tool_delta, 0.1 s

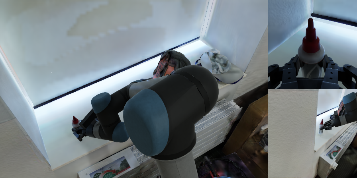R -268 838 545, -75 50 43, 49 0 87, 39. Camera 933, -1 73 68, 100 1 0

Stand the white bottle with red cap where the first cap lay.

R489499508500500500461
